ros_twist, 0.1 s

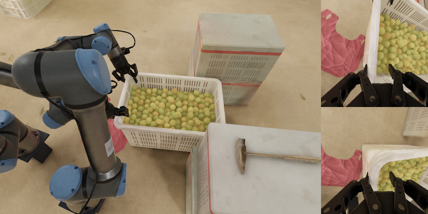R 549 -47 279, -2 -47 -88, 52 -76 39, 56. L 349 -152 286, 47 -12 -87, 52 -76 39, 58. Camera 42 -585 1073, 48 32 -82, 56 -83 0

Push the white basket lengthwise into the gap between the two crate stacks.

right_twist: {linear: {x: 0.002, y: 0.004, z: 0.000}, angular: {x: -0.01, y: -0.06, z: 0.00}}
right_gripper: {position: 0.056}
left_twist: {linear: {x: -0.001, y: 0.002, z: 0.003}, angular: {x: -0.02, y: -0.02, z: 0.00}}
left_gripper: {position: 0.056}
